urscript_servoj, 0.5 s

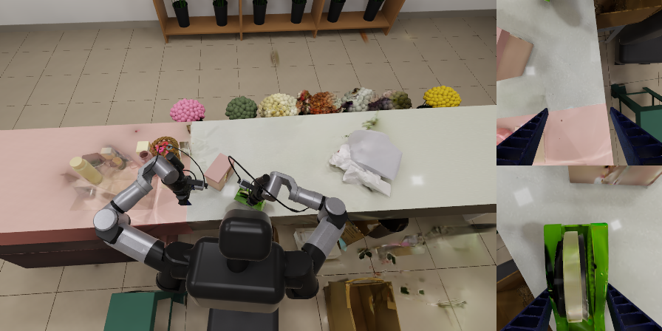R joints -76 -52 62 -108 -78 66 -85, 393 -19 80, 18 43 -89, 92 -38 0, 58. L joints -63 90 -40 -110 109 87 139, 335 260 182, 0 -26 -97, -100 1 0, 78. Camera -113 -43 1298, 50 3 -87, 7 -100 0
servoj([-1.3210, -0.9128, 1.0816, -1.8876, -1.3626, 1.1552, -1.4851]) # right
rq_move(113) # right
servoj([-1.1012, 1.5673, -0.6961, -1.9238, 1.8974, 1.5178, 2.4221]) # left
rq_move(62) # left

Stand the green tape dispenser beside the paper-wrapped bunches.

servoj([-1.2235, -1.1146, 1.0436, -1.9686, -1.3445, 1.1067, -1.3842]) # right
rq_move(215) # right
rq_move(57) # left
